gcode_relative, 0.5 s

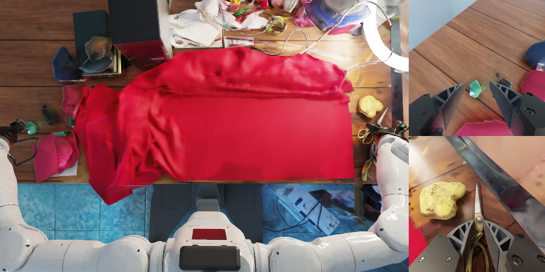R 377 -703 17, 45 -30 -84, -55 -84 1, 17. L 367 754 117, 44 29 -85, 58 -81 3, 59. Camera 302 5 1123, 3 1 -100, 1 -100 -1

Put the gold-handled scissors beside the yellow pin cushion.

T1 G91 G1 X-0.4 Y-0.4 Z0.2 A0.0 B0.0 C-0.1 S40.3
T2 G91 G1 X0.0 Y0.0 Z0.0 A0.0 B0.0 C0.0 S58.6
